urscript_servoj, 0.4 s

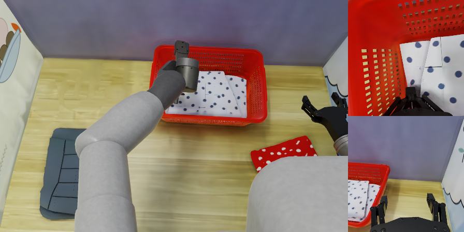R joints -22 9 4 -120 9 24 7, 462 -231 218, 95 14 -27, 14 -99 -2, 72. L joints -65 12 90 -41 -109 42 45, 594 169 28, 36 19 -91, -6 -97 -23, 0. Camera 28 147 980, 45 0 -89, 0 -100 0
servoj([-0.3925, 0.1584, 0.0639, -2.0976, 0.1615, 0.4249, 0.1253]) # right
rq_move(0) # right
servoj([-1.1296, 0.2016, 1.5776, -0.7185, -1.9107, 0.7246, 0.7887]) # left
rq_move(255) # left

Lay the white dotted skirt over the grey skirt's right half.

servoj([-1.1179, 0.2986, 1.5371, -0.7751, -1.9275, 0.7119, 0.5957]) # left
